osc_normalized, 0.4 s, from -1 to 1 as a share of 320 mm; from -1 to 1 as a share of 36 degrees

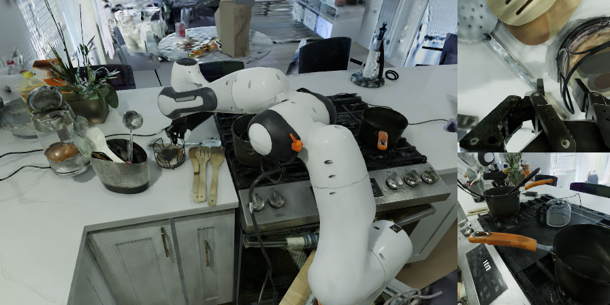R 753 -172 69, 23 2 -97, -7 100 1, 35. Camera 8 440 758, 49 -61 -63, -78 -62 0

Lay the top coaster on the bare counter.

[-0.001, 0.001, 0.000, 0.000, 0.000, 0.000, 0.16]
